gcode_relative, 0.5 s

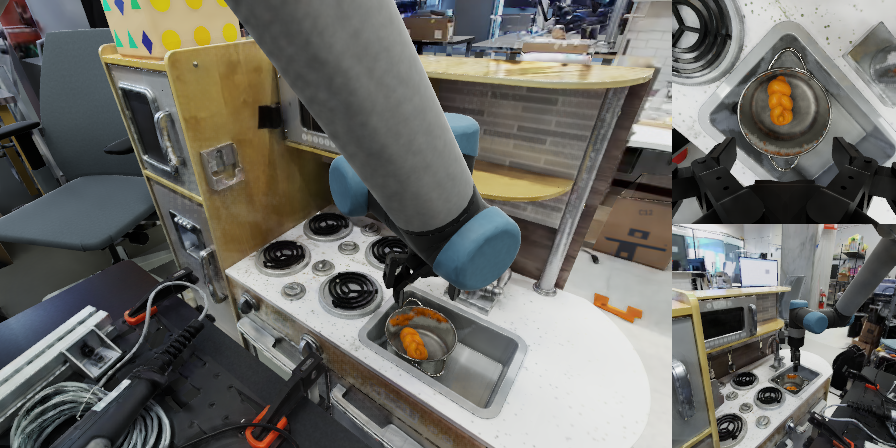R 618 -130 88, 0 0 -100, 72 -69 0, 85. Camera 198 -313 524, 62 57 -54, 65 -76 -4

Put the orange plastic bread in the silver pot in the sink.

M2
